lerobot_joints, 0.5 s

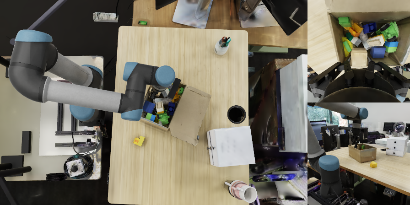R joints -190 -106 118 -94 -88 15, 351 82 113, -13 6 -99, -42 -91 0, 48. Camera 337 -203 1436, 0 16 -99, 100 -3 0
{"j1.pos": -190.2, "j2.pos": -106.2, "j3.pos": 118.3, "j4.pos": -94.4, "j5.pos": -88.0, "j6.pos": 14.6, "grip.pos": 57}

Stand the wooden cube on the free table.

{"j1.pos": -190.2, "j2.pos": -107.0, "j3.pos": 113.2, "j4.pos": -89.1, "j5.pos": -88.1, "j6.pos": 14.6, "grip.pos": 9}
